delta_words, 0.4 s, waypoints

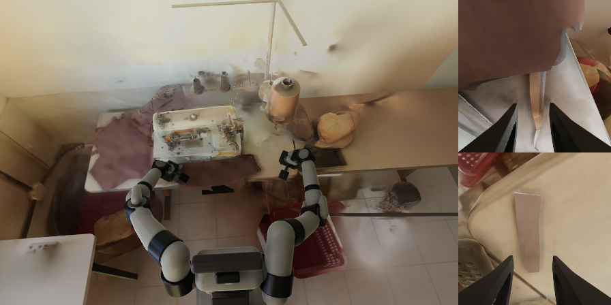R 289 1269 641, 11 97 23, -90 -1 43, 36. L -346 1287 577, -13 99 6, -43 0 -90, 28. Camera 1304, -2 87 49, 100 2 0

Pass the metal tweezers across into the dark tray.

R left 1 up 15 near 4 tipright 1 open 1 L left 1 down 6 near 2 tipaway 0 open 2
